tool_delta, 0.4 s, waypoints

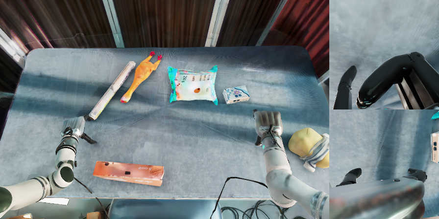R 319 746 303, 1 100 8, 10 -8 99, 100, tips -1 72 137, -7 157 143, -16 79 91, -33 80 77, -49 79 65. L -336 848 343, 39 91 16, -39 0 92, 98, tips -9 70 143, -4 155 150, 11 78 90, 26 80 78, 42 87 67. Camera 863, -2 88 47, 100 3 0

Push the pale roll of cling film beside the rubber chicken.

R500500500500500500505t500500500i500499500 L496502502500500500506t500500500i500500500
